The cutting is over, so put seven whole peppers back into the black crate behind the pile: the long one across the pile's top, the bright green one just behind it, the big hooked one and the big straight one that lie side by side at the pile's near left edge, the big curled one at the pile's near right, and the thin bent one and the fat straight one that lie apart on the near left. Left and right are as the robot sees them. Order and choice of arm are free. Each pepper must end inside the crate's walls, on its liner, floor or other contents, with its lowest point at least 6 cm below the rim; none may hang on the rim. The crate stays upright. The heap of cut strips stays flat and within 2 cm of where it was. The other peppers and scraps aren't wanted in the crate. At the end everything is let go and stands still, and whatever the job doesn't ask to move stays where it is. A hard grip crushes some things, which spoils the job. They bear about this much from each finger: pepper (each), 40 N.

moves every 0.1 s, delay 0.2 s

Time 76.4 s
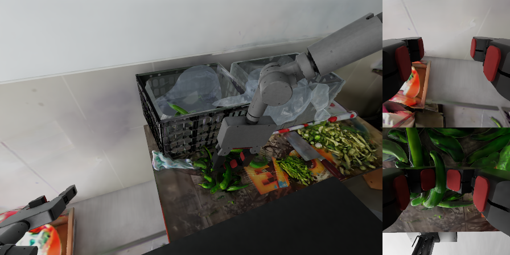C545 R542669358489599499598511515002e605517340 L344708347471568568593502537106e395635205 E480546

R500494501
Re496496498
Re496497499
hold
hold
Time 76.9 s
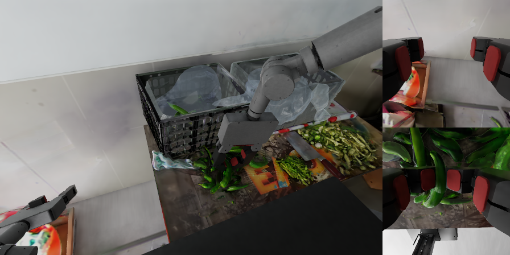C545 R542667358489599498598511515002e606515339 L344708347471568568593502537106e395635205 E480546

hold
R500492500
R500483500
R500472500
R500464500
R498453500502500501500
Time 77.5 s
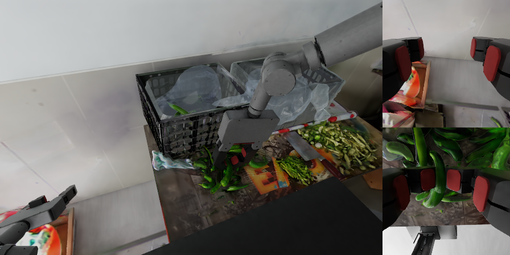C545 R542661358489599498598511515002e607512336 L344708347471568568593502537106e395635205 E480546

R497445500503500502500
R496440501504501502500
R496439501504501502500e513473471
R496438500504501503500
R496438500505501503500
